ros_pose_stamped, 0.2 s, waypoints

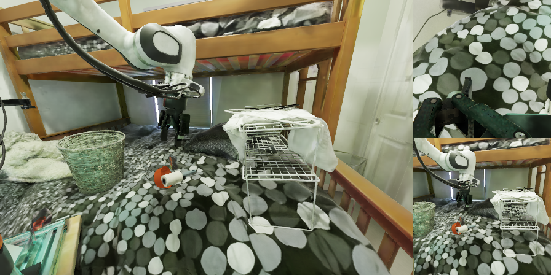R 78 -428 325, -4 26 -96, 99 17 1, 88. Camera -397 -275 491, 81 -51 -30, -54 -84 -4
pose: {position: {x: 0.0782, y: -0.4277, z: 0.3252}, orientation: {x: -0.638, y: -0.759, z: -0.087, w: 0.099}}
gripper: {position: 0.0884}

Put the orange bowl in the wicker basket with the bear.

pose: {position: {x: 0.1358, y: -0.4550, z: 0.2931}, orientation: {x: -0.672, y: -0.724, z: -0.136, w: 0.077}}
gripper: {position: 0.0778}
